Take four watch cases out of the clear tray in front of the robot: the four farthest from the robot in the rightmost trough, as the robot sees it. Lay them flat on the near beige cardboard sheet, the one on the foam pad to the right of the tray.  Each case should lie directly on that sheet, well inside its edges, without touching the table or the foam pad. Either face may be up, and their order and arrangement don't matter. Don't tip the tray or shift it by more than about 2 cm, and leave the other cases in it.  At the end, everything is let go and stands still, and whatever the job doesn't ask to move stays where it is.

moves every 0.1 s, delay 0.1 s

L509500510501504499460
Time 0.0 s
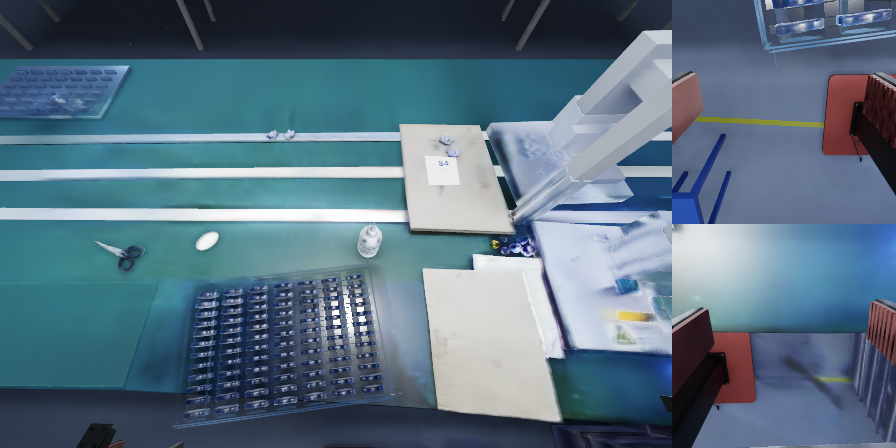C563 R654634235499600500600501501088e680602189 L431633217501600499600499499088e404605179

R499499502 L520499520503509498460
R499499502 L530498530505514497460e494485513
L535498537506518496460e494482515
L538497542507522496475
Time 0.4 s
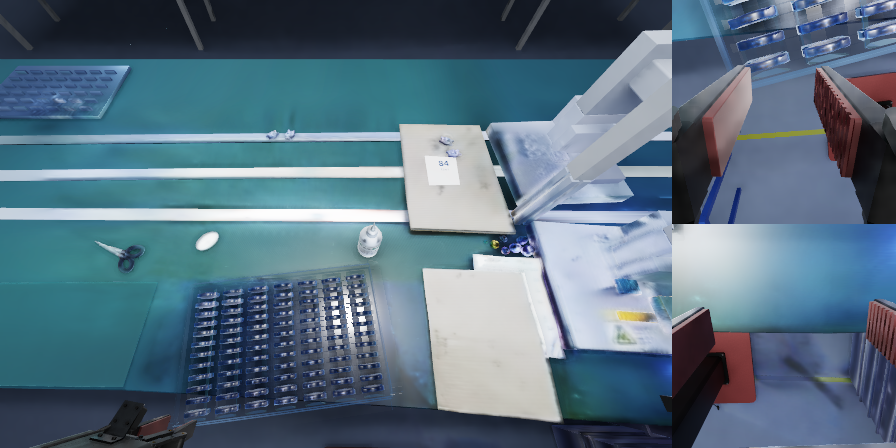C563 R654634235499600500600501501087e680602189 L440633226504600503598497483032e404602183

L542497545507524495488
L543497545508524495500
L542497544508524495500
L541497543508525495500
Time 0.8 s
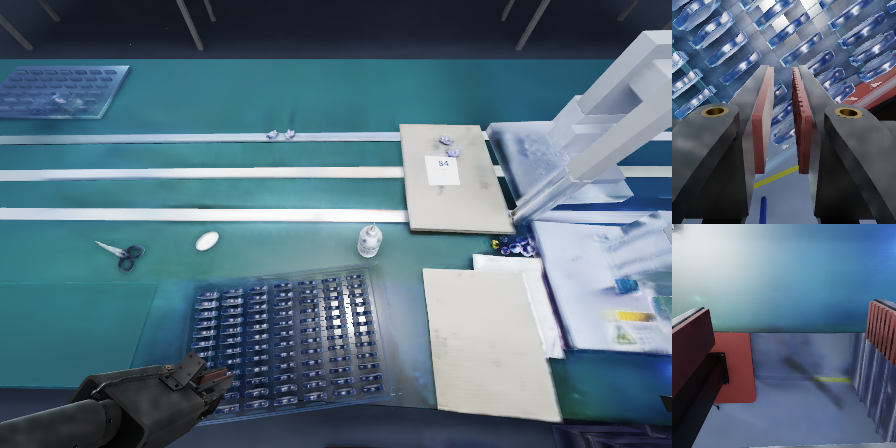C563 R654634235499600500600501501087e680602189 L456633244513599511585495448011e407597190

L541497543508524494500
L542498543507524494500
L542499543507525494500
L543499544507524494500
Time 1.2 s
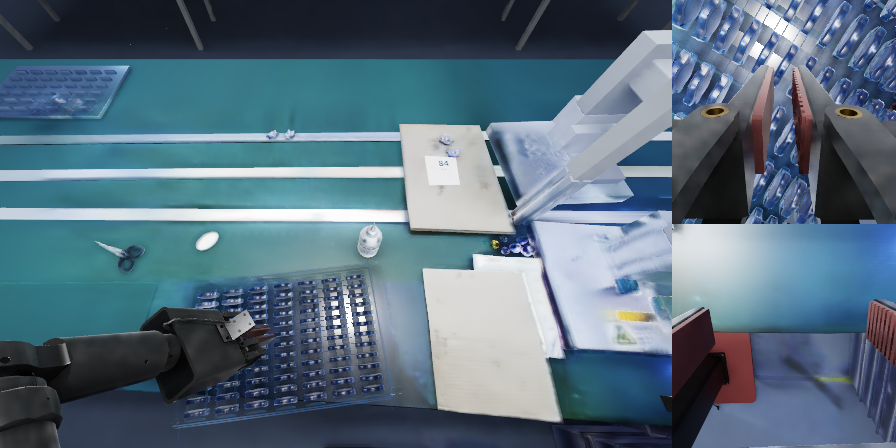C563 R654634235499600500600501501087e680602189 L473633262525596514558497419011e413592196

L545500544507524495500
L546502544507523495500
L546504543506521495500
L541507537504514496500
